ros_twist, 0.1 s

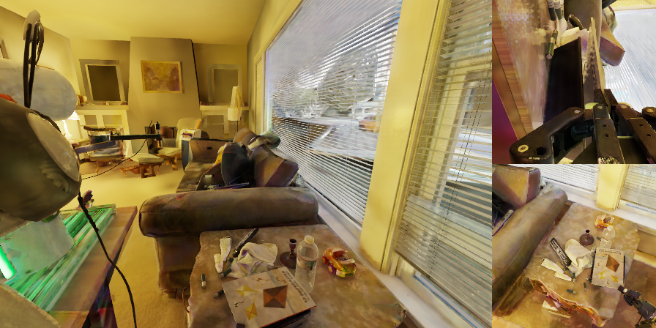R 431 -132 69, 42 91 -2, 4 0 100, 5. Camera 346 -469 579, 26 93 -27, 96 -26 2

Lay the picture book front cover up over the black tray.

twist: {linear: {x: 0.001, y: 0.001, z: 0.006}, angular: {x: 0.00, y: 0.00, z: 0.00}}
gripper: {position: 0.000}
